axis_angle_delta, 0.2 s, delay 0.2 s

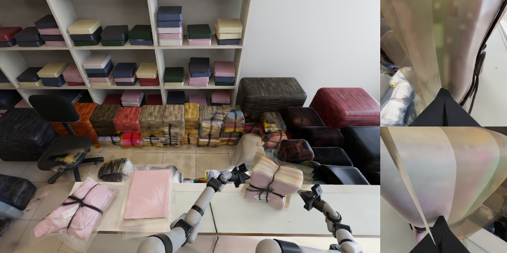R 452 -499 219, 78 54 -33, 58 -81 4, 0. L 537 -256 206, 15 -93 -33, -99 -16 -1, 0. Camera -52 53 1212, 71 3 -71, 3 -100 -2

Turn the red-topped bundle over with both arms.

right position: 0.6 3.3 0.3; rotation: 0.64 0.48 0.60 2.2
left position: -1.1 -2.3 1.3; rotation: -0.61 -0.09 -0.78 0.6
